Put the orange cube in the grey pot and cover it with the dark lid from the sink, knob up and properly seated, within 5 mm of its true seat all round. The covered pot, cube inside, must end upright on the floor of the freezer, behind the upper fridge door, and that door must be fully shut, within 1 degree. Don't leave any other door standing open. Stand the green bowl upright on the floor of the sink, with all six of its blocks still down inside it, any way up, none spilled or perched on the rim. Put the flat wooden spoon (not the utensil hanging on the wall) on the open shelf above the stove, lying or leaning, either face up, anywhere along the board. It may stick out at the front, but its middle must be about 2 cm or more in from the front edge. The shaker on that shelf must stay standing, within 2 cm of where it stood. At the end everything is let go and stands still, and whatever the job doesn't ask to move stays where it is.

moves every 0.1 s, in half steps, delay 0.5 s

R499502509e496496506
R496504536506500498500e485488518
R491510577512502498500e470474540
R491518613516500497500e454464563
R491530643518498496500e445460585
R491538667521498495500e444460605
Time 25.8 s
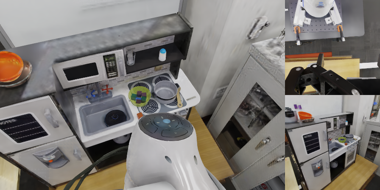C552 R497641251487593466407476471090e537579162

R493548685524496496500e445468621
R497562696527492497500e450478634
R502576705527490497500e456492647
R504590704527490499500e468506656
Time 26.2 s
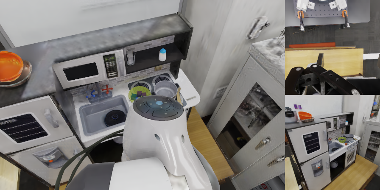C552 R495645272488597477407481469090e531575173

R506598697526490501500e481522655
R511602683527488503500e493536649
R512604667525488504500e504548638
R514602648523492505500e517556626
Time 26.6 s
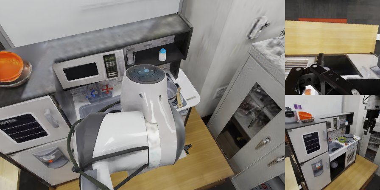C552 R494658312491599495408490462090e521571199

R513598627521494505500e522560611
R511584604519494506500e521558588
R513568580517496507500e521550567
R512548557512498504500e519538546
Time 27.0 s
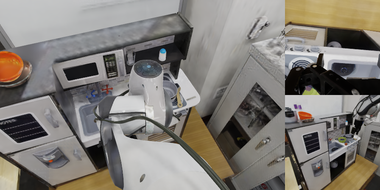C552 R496680350489598513412496453090e519577228

R502526531508500504500e513522525
R500506513e505508509
R499496503
hold
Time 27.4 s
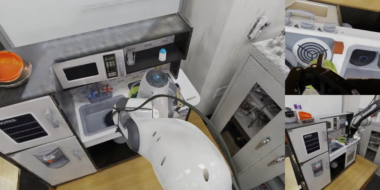C552 R500699373484595526413500450090e522587248

hold
hold
hold
R489528506500506500460
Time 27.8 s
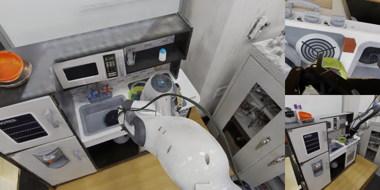C552 R500702377483594529413500450090e524591253

R479558512500514500460
R476578521502512499463
R482574528502506499473
R498538520500502500483
R502516512499500498493
hold
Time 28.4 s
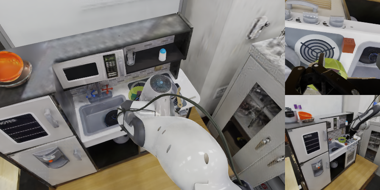C552 R498707377484594529411499454077e523593255

hold
hold
hold
hold
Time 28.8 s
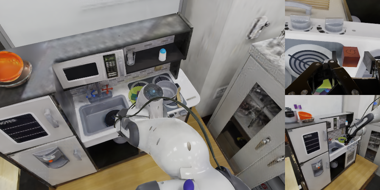C552 R496717380485594530410499456050e521600261

hold
hold
hold
hold
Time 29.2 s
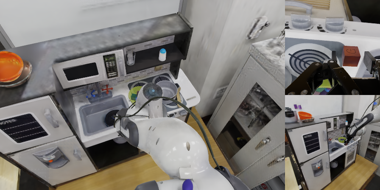C552 R496717380485594530410500456050e521600261

hold
R498500501500500500460
R500500500500500500460
R500500500500500500460
R500500500500500500463
R501474496500500500472
R503448490500500500474
R518424496501504502474
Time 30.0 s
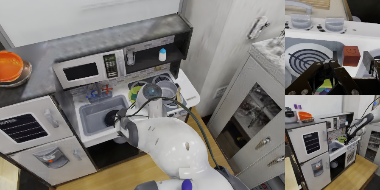C552 R496717381485594530410500456037e521600261

R529420505501506502474
R557430535503510503490
R573434557505516502490
R590454581505518502490
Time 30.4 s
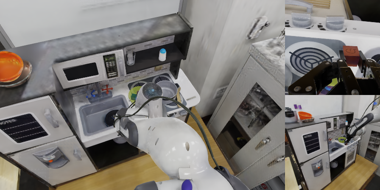C552 R496713381486594531410501456026e521598259

R590474591505516502490
R583506596506514504490
R583520590505512502490
R557524565503508501490
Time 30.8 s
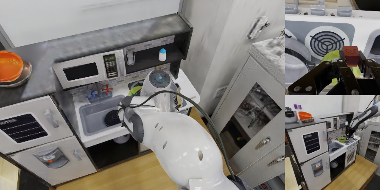C552 R507697387487593535407501464026e524596257

R538520546501506502490
R513508519
R506500504
R499496496
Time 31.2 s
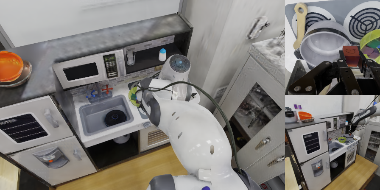C552 R526696405490591540403501475026e528605264

R497496497
hold
hold
hold
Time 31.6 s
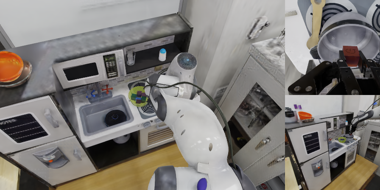C552 R531699411491591541402500478026e530614269

hold
hold
hold
hold
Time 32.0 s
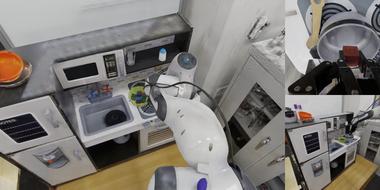C552 R531699411491591541402500478026e530614269

R498530513
R494560525
R493584541
R493582545
R495544529
R499518515
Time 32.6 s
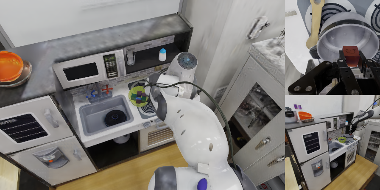C552 R531700411491591540402500478026e529617271

R501498504
hold
hold
hold
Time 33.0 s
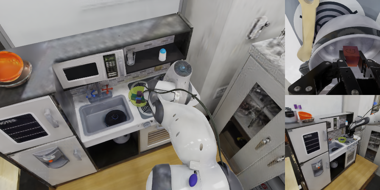C552 R529716418490591541403499478026e529628275

hold
hold
hold
hold
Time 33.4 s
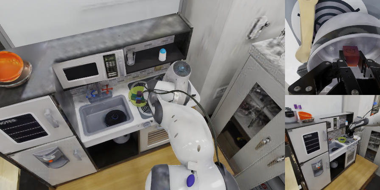C552 R529715418490591541403499478026e529631276

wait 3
R500498500500500500514
R500498500500500500513
R500498500500500500513
R500500500500500500506
R502478489
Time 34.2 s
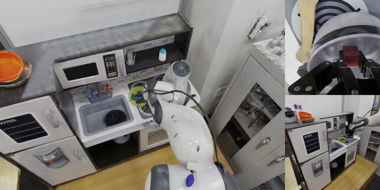C552 R529716418491591541402500478026e528631276

R505454479
R497424463500502500500
R490416455498504501500
R464430453498508501500
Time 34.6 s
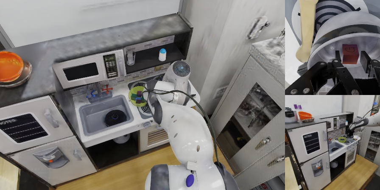C552 R529715418491591541402500478039e529629275

R449446459498512501500
R420474454497514499500
R405490447499516498500
R393506438499516498500
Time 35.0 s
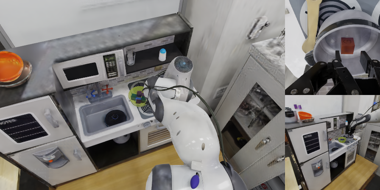C552 R529702413491591541402500479039e527618271

R390514435499516498500
R390520435497516499500
R389524439497516499500
R390532441498514501500
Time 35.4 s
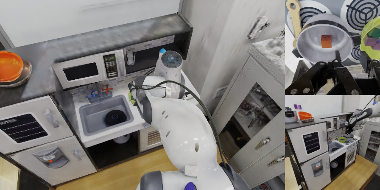C552 R513695404495592540401499489039e520605264

R394536446500514500500
R402546456499512498500
R408552467499512498500
R433546483500508500500
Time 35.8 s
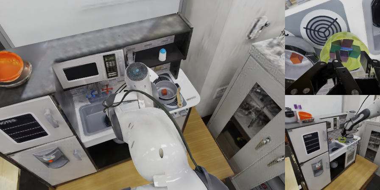C552 R489698391500592538400500501039e508598258

R456534490500506500500
R486510496
R496500499
hold
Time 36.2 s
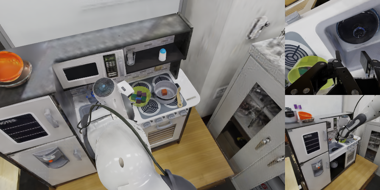C552 R467708381504593537401500510039e498599256

hold
hold
hold
R500522506500498500516
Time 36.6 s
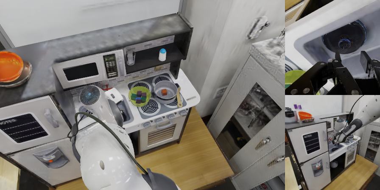C552 R461712380505593537401500513039e493602256

R502542516500498500516
R502566529502500499513
R500574536
R499566532
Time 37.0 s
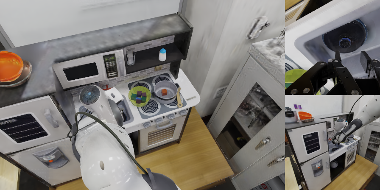C552 R462712380505593537401500513039e493603257

R500556530
R500530519
R499514509
hold
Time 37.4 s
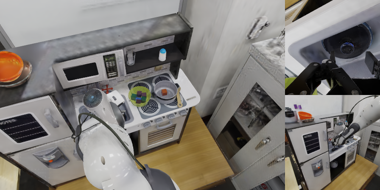C552 R462724384505593537401501512055e492610261

hold
hold
hold
R498498501499500503460
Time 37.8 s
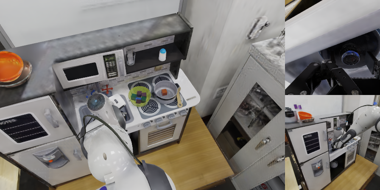C552 R463732388506593537401501513055e491618266

R498498501498500501460
R500498500500500500460
R500500500500500500460
R500500500500500500468
R502500499500500500470
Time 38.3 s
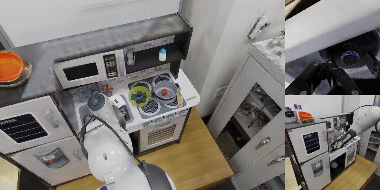C552 R462732388505593537401500513051e491618266

R499482498500500500470
R497462499500500500470
R493442498
R492440496
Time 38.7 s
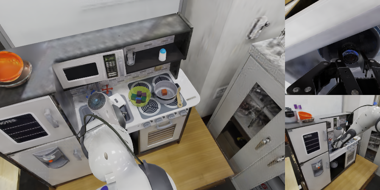C552 R462731388505593537401500512030e491618266

R494442496
R499440496
R510428492
R519418487
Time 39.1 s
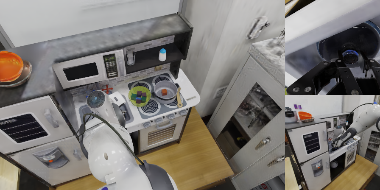C552 R462725388505593537401500513030e492615264

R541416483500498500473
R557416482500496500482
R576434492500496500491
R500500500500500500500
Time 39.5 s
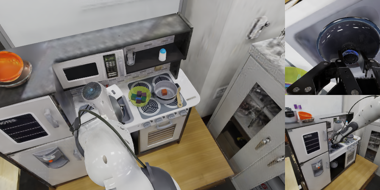C552 R461712388505593537401500513027e494607260

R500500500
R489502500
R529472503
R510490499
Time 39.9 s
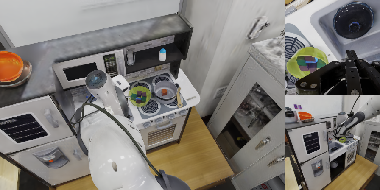C552 R473694385505593538401501511000e498598255

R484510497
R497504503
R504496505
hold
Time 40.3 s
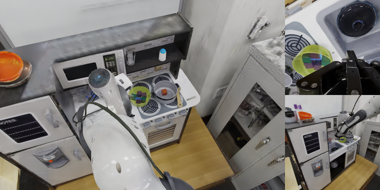C552 R475693385505592538401501512000e499596254

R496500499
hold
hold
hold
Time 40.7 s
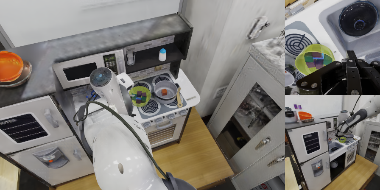C552 R474694385505592538401500512000e500596253

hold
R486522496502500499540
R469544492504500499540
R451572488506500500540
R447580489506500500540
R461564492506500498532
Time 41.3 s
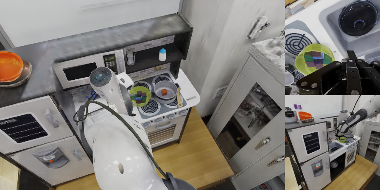C552 R473694385505593538401500512000e499596254

R471544495506502498523
R487514500504502499515
R498502501502500499505
R505496502
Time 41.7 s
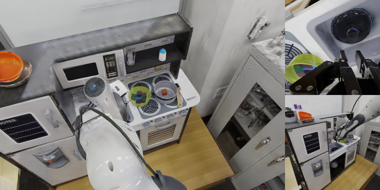C552 R464707382504592540401500511031e495600255

hold
hold
hold
hold
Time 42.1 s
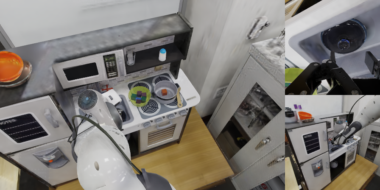C552 R460713382505591542401500512054e491603256

hold
hold
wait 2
R502534516
R503570533
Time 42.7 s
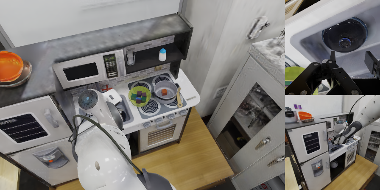C552 R461713382506591542401500512054e491604257

R505598549
R503596552
R499552532
R497518516
R497498503
hold
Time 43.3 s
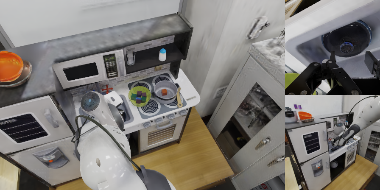C552 R462725386506591542401501512054e490610261

hold
hold
R500502500498500501460
R500502500498500501460
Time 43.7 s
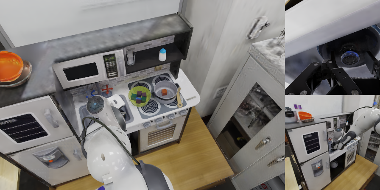C552 R462731391506590542401501512054e490620266

R499500503500500500460
R499500503500500500460
R500500500500500500469
R500500500500500500470
